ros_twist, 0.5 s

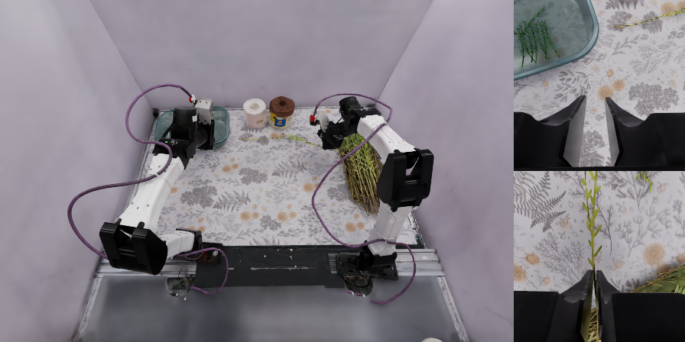R 439 -166 109, 26 48 -84, 93 -36 8, 5. L 348 271 230, 81 -10 -58, -13 -99 0, 22. Camera -145 41 850, 51 7 -86, 9 -100 -3

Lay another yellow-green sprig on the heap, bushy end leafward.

right_twist: {linear: {x: -0.070, y: -0.199, z: -0.002}, angular: {x: 0.09, y: 0.15, z: -1.25}}
right_gripper: {position: 0.000}
left_twist: {linear: {x: 0.000, y: 0.000, z: 0.000}, angular: {x: 0.00, y: 0.00, z: 0.00}}
left_gripper: {position: 0.023}
